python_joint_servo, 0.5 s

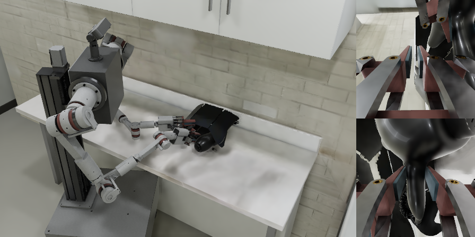R joints 112 -93 -124 -91 24 52 79, 473 117 60, 58 66 -49, -36 -34 -87, 32. L joints -63 -97 146 -104 115 61 4, 448 146 140, 98 18 1, 1 3 -100, 9. Camera 539 -1497 1290, -9 82 -56, 99 10 0
right.servo_j([1.963, -1.627, -2.171, -1.592, 0.412, 0.905, 1.381])
right.gripper.move(0.032)
left.servo_j([-1.100, -1.688, 2.549, -1.816, 2.005, 1.058, 0.078])
left.gripper.move(0.009)

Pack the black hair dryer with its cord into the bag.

right.servo_j([1.938, -1.646, -2.167, -1.585, 0.374, 0.874, 1.408])
right.gripper.move(0.000)
left.servo_j([-1.100, -1.688, 2.549, -1.816, 2.005, 1.058, 0.077])
left.gripper.move(0.002)
